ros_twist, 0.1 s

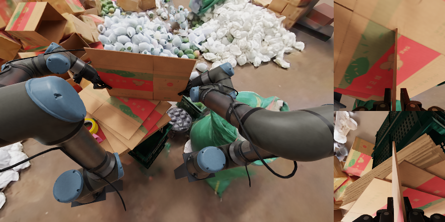R 425 -261 859, 14 62 -77, -97 22 0, 15. L 522 166 860, -15 -63 -77, 98 -22 0, 16. Camera -62 -18 1569, 45 -17 -87, -18 -98 9

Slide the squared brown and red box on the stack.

right_twist: {linear: {x: 0.002, y: 0.004, z: 0.010}, angular: {x: 0.00, y: 0.00, z: 0.00}}
right_gripper: {position: 0.016}
left_twist: {linear: {x: -0.003, y: -0.002, z: 0.013}, angular: {x: 0.00, y: 0.00, z: 0.00}}
left_gripper: {position: 0.016}
